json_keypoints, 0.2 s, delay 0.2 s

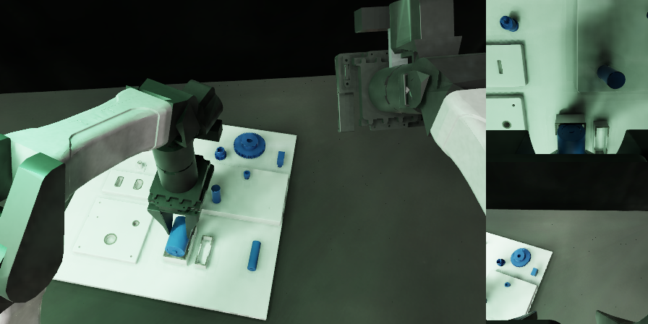R 330 -249 215, 72 1 -69, 0 -100 -2, 70. L 278 45 55, 6 -2 -100, -33 -95 0, 27. Camera -121 -8 717, 62 -8 -78, -13 -99 0
{"right": {"points": [243.6, -250.0, 298.0, 330.2, -203.6, 215.8, 330.1, -293.4, 214.1]}, "left": {"points": [271.5, 47.1, 175.1, 270.7, 22.8, 55.2, 286.2, 67.7, 55.4]}}

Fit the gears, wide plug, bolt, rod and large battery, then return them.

{"right": {"points": [243.4, -249.8, 297.9, 330.1, -203.7, 215.8, 330.0, -293.0, 214.0]}, "left": {"points": [259.2, 18.5, 217.9, 263.1, 6.3, 98.2, 269.4, 25.3, 98.1]}}
